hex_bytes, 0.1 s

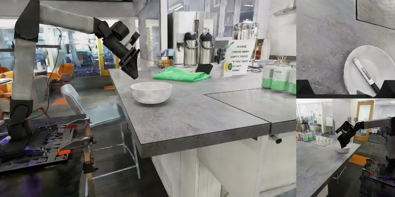R -65 117 801, 71 70 3, 30 -27 -92, 42. Camera 215, -1 27 96, 100 4 0

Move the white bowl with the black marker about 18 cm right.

8028088808008008006C6
